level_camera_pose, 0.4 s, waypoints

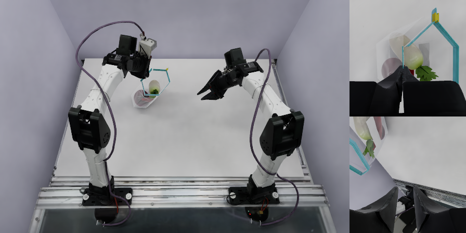R 119 754 546, -57 78 25, 63 61 -48, 26. L -121 744 652, 40 71 58, 85 -6 -52, 1. Camera 967, 0 86 50, 100 0 0
R530689386443578525563561452026 L470686413540571558585494448001

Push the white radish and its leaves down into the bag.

R530697387430558541563578499026 L476698408531572562587505451000
